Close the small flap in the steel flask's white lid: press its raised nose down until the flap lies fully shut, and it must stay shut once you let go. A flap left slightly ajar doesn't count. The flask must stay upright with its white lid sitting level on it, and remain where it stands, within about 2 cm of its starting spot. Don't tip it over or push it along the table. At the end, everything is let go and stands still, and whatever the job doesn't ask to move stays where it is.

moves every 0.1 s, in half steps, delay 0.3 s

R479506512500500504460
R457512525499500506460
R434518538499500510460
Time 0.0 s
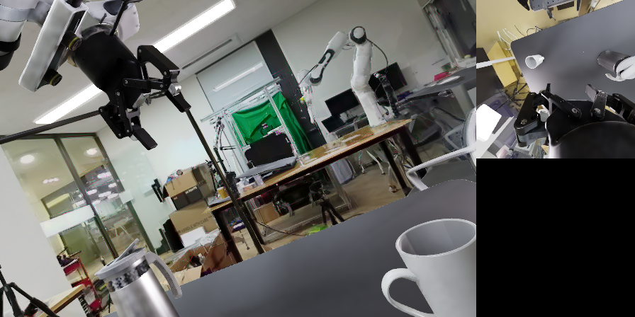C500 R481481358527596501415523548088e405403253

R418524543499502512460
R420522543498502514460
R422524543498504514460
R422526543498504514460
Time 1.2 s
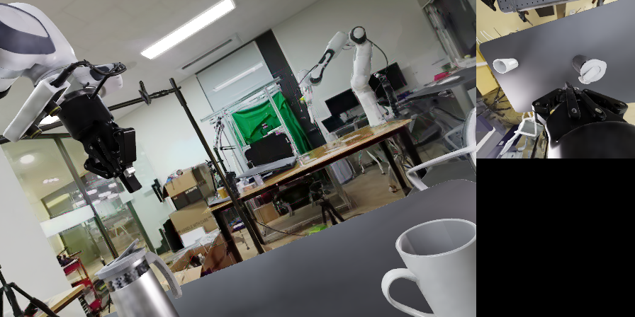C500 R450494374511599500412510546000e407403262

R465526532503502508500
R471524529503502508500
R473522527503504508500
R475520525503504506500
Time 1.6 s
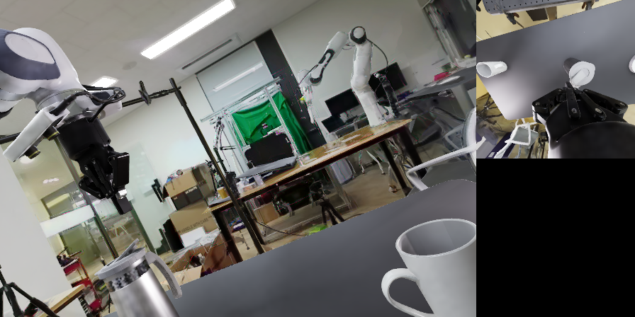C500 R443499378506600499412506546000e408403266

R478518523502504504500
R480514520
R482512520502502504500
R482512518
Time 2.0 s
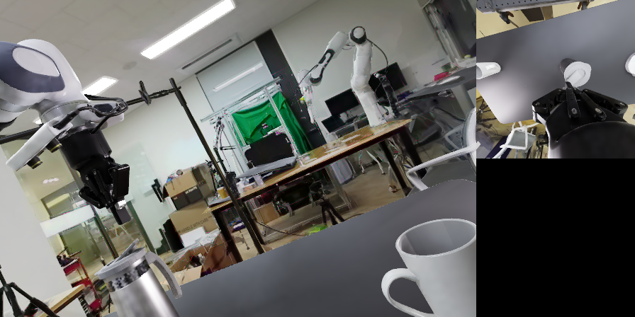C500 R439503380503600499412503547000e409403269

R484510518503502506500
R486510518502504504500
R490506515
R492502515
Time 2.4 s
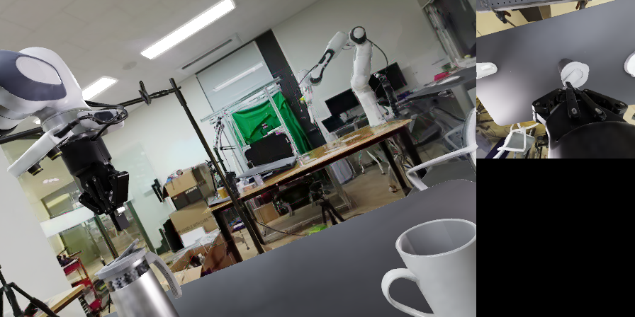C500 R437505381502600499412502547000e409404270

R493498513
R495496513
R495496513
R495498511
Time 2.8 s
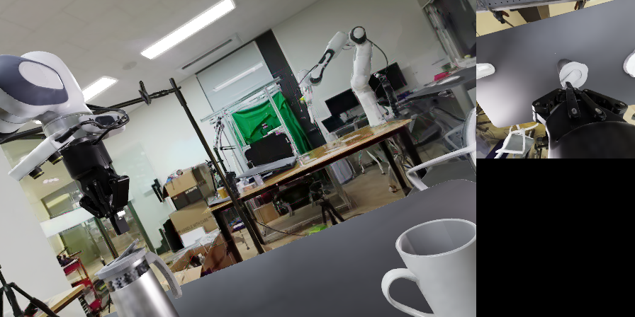C500 R436507382501600498412502547000e409404271

R495498511
R497500506
R498500504
hold
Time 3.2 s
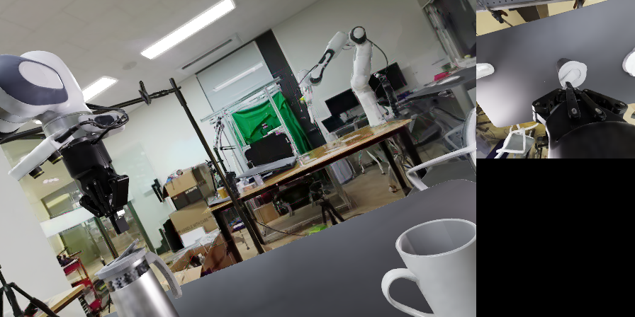C500 R435506383501600499412501548000e409404272

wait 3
R498514498
R494530499
R494528499
R495536494
R497536492
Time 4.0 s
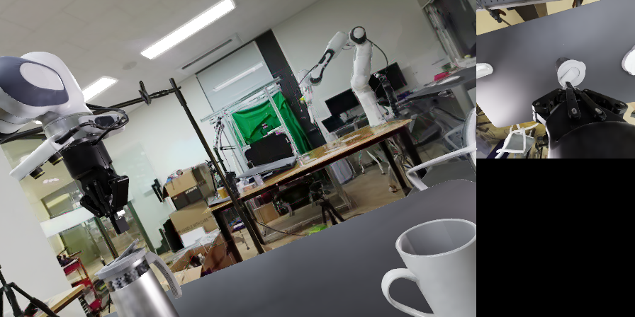C500 R435507384500600500412500548000e410404273

R499534490
R499530490
R499526490
R499524490
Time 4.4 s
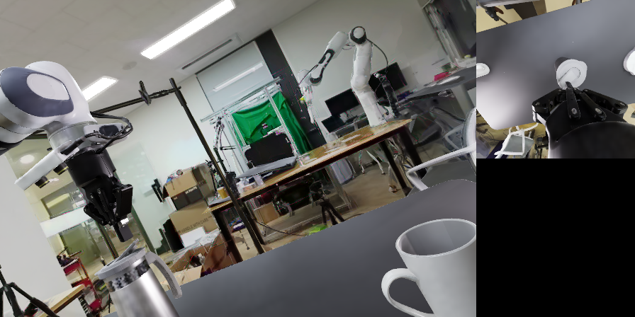C500 R435512385500600500412500548000e410404275

R499520490
R499520490
R499522488
R501518488
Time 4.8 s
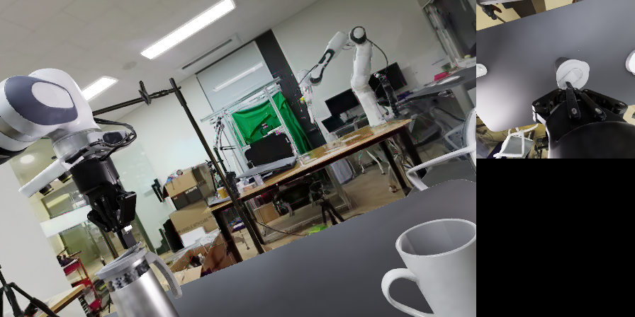C500 R435515385500600500412500548000e411405276

R501514488
R501512488
R501512488
R501512488
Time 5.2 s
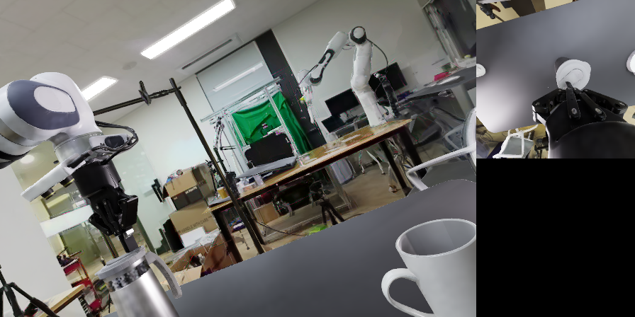C500 R434516385500600500412500548000e411405276

R501512488
R501512488
R501512488
R501512488
R501512488
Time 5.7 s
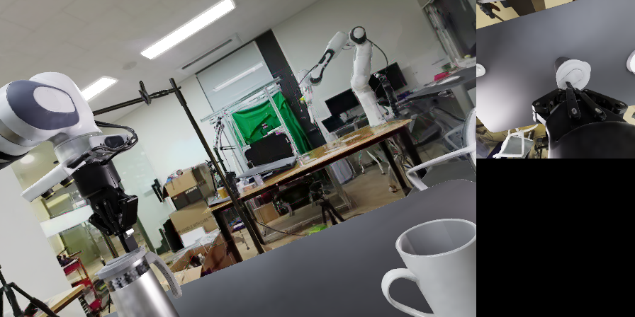C500 R434516385500600500412500548000e411405276

R501512488
R501512488
R501512488
R501472488498498500540
R501432488498498500540
R499392488498498500540
R499360488498498500540
R501384488498498500540
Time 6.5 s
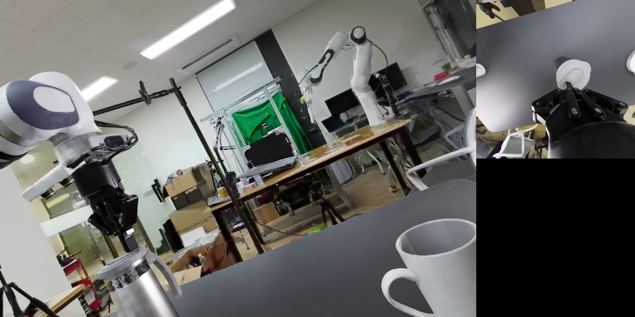C500 R435516385500600500412500548006e411405276

R500422486498498500540
R500462486496498502540
R500484486496500502540
R501490488496500502534
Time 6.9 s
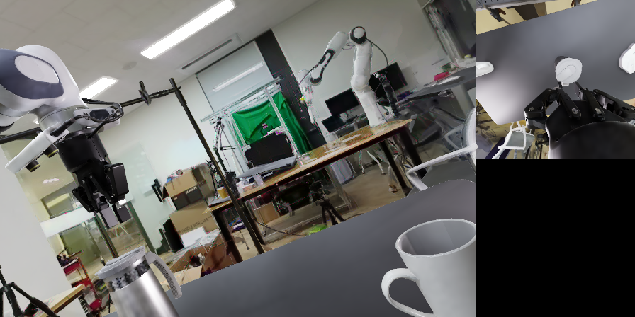C500 R434500385501600502412500548045e409404271

R501490488496500502525
R503490492496498502516
R503488494498498502508
R504490498
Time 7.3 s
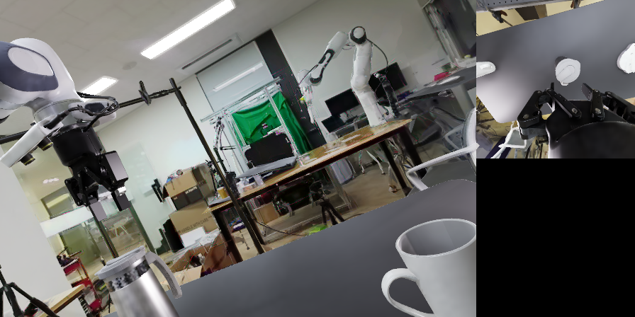C500 R434499384501600501412500548075e409404270

R502494500
hold
hold
hold
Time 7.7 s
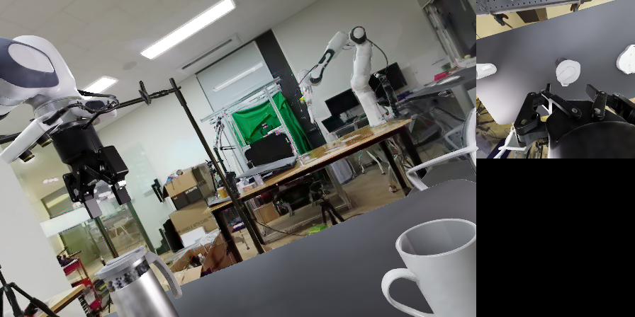C500 R434498384500600500412500548088e409404270

hold
hold
hold
hold
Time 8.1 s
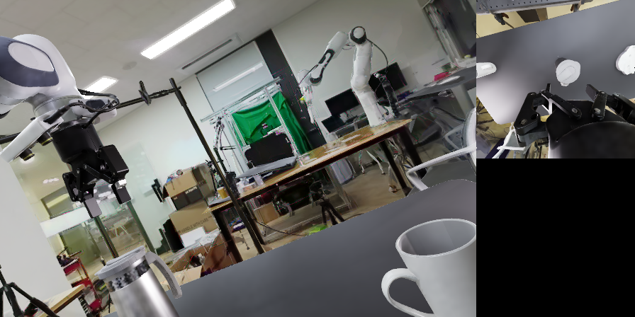C500 R434498384500600500412500547088e409404270

hold
hold
hold
hold
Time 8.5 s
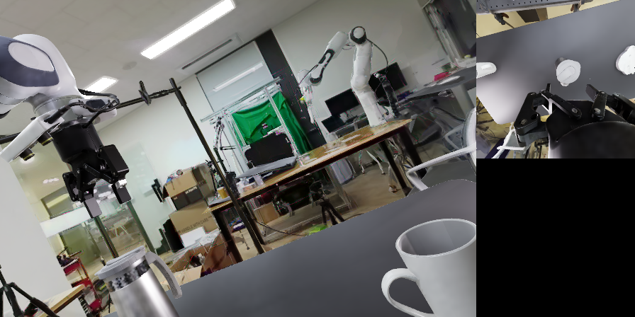C500 R435498384500600500412500547088e409404270

hold
hold
hold
hold
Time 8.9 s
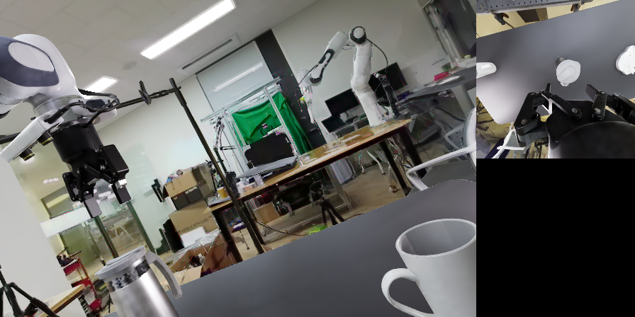C500 R435498384500600500412500547088e409404270

done
